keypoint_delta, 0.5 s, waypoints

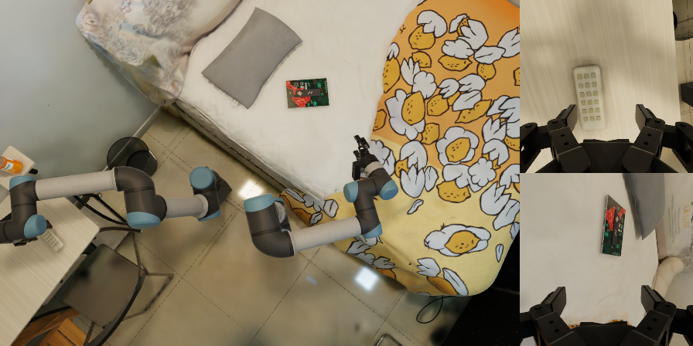R 423 1443 358, -24 57 78, -17 -82 55, 85. L -925 1452 -23, 0 100 0, 76 0 65, 67. Camera 1558, 0 99 16, 100 0 0

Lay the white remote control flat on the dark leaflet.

R500500500501504497500497502 L485504470497499510503499491
